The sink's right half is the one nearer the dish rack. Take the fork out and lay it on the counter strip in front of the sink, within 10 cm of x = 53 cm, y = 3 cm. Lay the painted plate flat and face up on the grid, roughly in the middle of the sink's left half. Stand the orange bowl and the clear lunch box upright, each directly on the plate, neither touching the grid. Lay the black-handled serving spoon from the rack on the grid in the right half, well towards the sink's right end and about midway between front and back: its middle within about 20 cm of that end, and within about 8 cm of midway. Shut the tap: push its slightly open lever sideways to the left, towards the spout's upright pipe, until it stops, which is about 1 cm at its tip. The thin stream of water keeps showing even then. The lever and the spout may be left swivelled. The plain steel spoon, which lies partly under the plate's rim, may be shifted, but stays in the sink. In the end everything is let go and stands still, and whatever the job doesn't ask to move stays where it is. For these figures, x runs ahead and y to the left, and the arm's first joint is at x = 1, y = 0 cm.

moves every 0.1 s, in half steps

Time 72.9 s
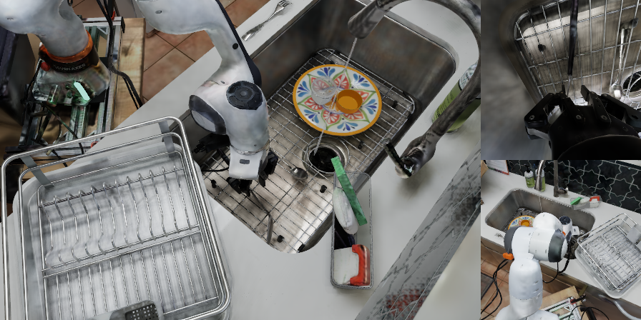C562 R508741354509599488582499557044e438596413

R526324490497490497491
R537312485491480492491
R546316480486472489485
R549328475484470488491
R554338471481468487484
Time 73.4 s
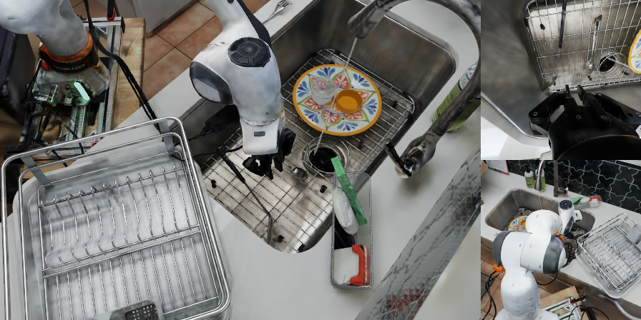C562 R519705350521596484574495567025e425584419

R557344468481466487491
R559346466481466487484
R563346465483466486491
R573348464483466484486
R583354463485466484493
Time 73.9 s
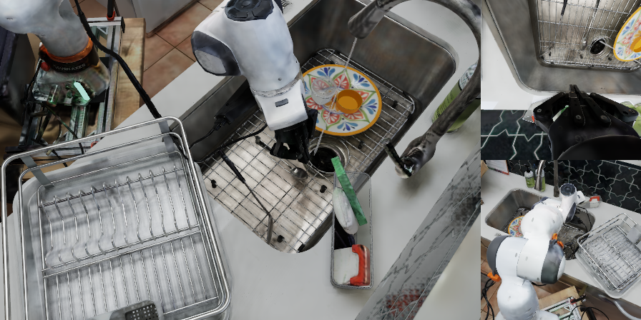C562 R531679344535591479559496580006e418580421

R599366460487466483495
R612380454487466483500
R619406450487468483500
R622430447487470485500
R610480450491478490500
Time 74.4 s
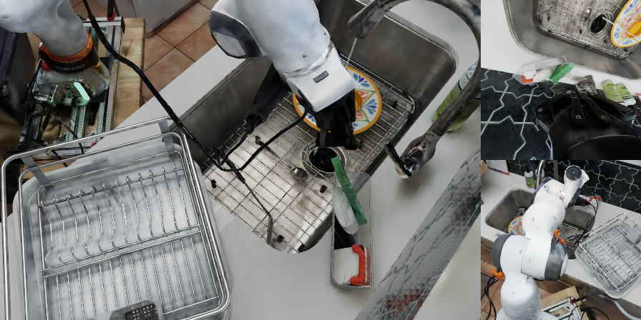C562 R550653337552583479540499592000e421582418

R600516456494486495500
R583548463498492499500
R572564470
R561560474
R551550476
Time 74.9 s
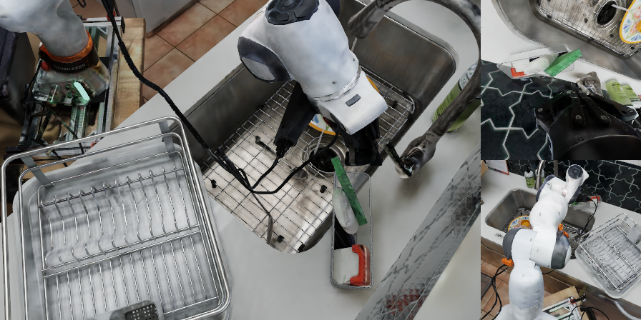C562 R561661333553582480535500594000e430590412

R540528488
R534510500
R528498510
R524494518
R523496522
